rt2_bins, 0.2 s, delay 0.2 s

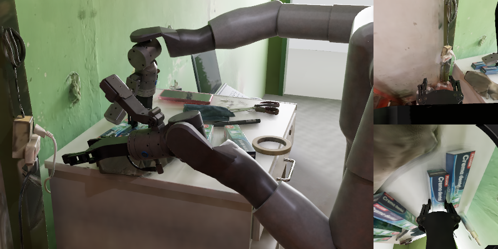R 616 -168 23, 18 -24 -95, 96 -17 22, 40. L 570 226 146, 94 -13 -30, -14 -99 0, 72. Camera 76 1012 572, 30 -88 -38, -94 -33 0

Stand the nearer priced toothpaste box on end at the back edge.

0 128 127 137 128 128 127 151 128 128 128 128 128 128 0
